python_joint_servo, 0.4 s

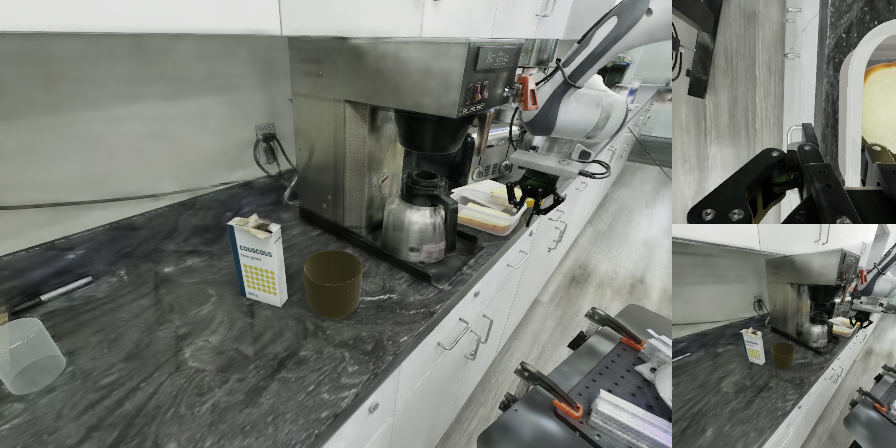R joints -15 7 -9 -143 16 145 36, 428 -166 35, 2 17 -99, 97 25 6, 26. Camera 53 634 438, 75 -46 -48, -53 -85 -1
arm.servo_j([-0.257, 0.117, -0.161, -2.487, 0.287, 2.526, 0.630])
arm.gripper.move(0.026)

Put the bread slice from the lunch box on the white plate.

arm.servo_j([-0.252, 0.146, -0.145, -2.494, 0.314, 2.564, 0.589])
